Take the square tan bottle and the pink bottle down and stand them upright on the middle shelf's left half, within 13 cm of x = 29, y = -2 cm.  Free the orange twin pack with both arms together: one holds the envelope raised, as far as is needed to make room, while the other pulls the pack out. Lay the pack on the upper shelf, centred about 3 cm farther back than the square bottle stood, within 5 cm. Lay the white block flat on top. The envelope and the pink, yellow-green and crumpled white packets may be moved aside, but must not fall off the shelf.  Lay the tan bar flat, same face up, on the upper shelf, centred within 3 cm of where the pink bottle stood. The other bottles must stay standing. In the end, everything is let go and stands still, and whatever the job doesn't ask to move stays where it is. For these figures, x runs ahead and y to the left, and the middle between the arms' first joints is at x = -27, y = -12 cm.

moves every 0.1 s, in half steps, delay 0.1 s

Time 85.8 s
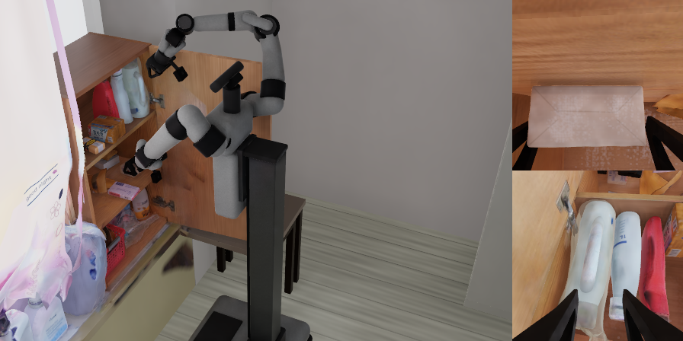C535 R403768788456581538453515413037e509719778 L365886809431562538451500413083e406807713

L502498505500500500479
L502498504500500500487
L502498504500502500487
L502498504502502499487
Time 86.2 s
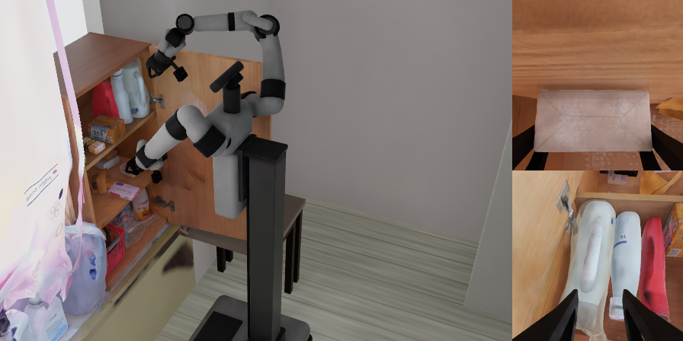C535 R403768788456581538453515413037e509719778 L365886809431562539451500413071e406807713

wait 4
L507480490
L514460483
L530450460498498501490
L537452437498494501490
L552462417496492500490
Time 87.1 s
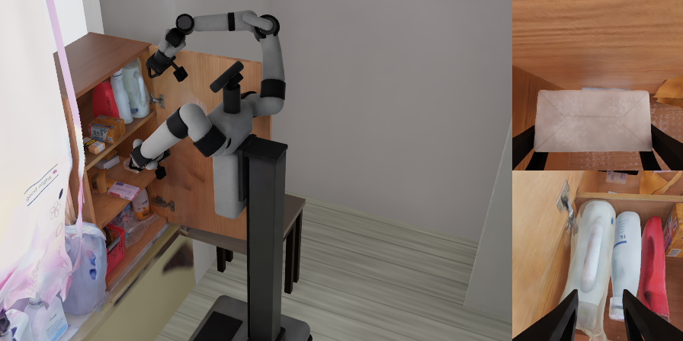C535 R403768788456581538453515413037e509719778 L372879806432562540450502413071e402803707

L554462412497492499490
L557460413497492499490
L555458414497492499490
L544446418497494499490
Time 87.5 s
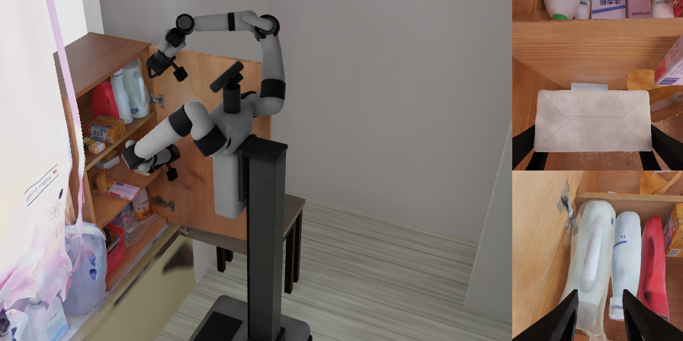C535 R403768788456581538453515413037e509719778 L385872790432564536454501411071e398796694

L534430425
L512402433498498501490
L497380440498500501490
L485366443498502501490
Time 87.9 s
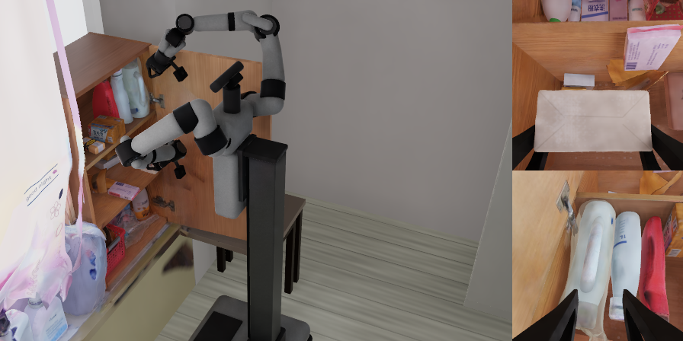C535 R403768788456581538453515413037e509719778 L394857776434566535454501411071e397784682

L481364443497504503490
L481364443499504503490
L483362444498504501490
L482364445e582382419
